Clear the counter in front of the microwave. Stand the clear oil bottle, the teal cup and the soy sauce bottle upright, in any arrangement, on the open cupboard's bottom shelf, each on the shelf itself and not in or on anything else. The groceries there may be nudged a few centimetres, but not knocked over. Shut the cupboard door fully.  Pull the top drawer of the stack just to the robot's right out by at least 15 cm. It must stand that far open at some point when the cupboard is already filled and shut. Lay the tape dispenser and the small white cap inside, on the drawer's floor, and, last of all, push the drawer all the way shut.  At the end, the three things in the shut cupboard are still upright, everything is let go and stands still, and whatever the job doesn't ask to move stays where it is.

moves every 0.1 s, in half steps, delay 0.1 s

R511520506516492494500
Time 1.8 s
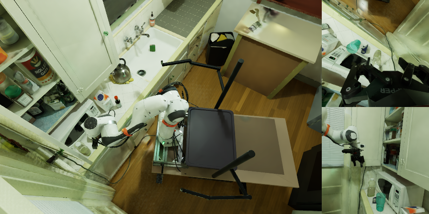C562 R388820354481598504504505400088e516740383

R525538512533484486500
R543566520559472476500
R554586526575464469500
R554594532584458464500
R551596538585454463500
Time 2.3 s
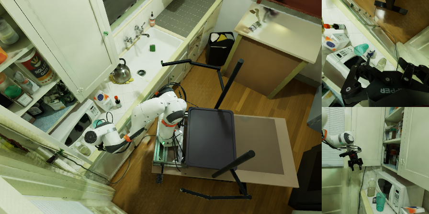C562 R396831358490593536525537411088e510740381

R539594551584450461500
R531590564582446460500
R518586576580442460500
R508584585578438458500
R493582585574434457500
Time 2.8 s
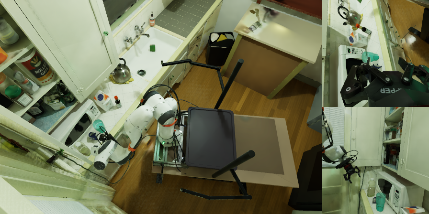C562 R402850371487560579566565462088e491743378

R482582581573430455500
R470584574570426455500
R463588566568424456500
R459590562566420456500
R456590562563418456500
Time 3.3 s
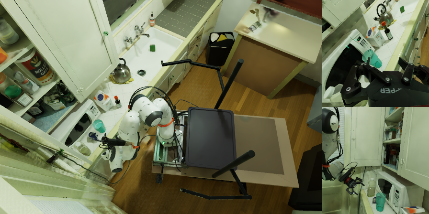C562 R395868385456530585584547527088e473749378

R458590563557414459500
R458590563553412460500
R461590561546410461500
R465592559539410459500
R475580553530424465500
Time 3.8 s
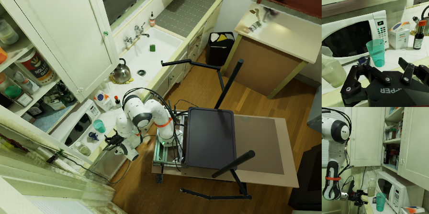C562 R386884394421520558561516577088e462755381

R482564546525440469500
R495536527516462479500
R500516508510480488500
R502504496505490493500
R503500492503494494500
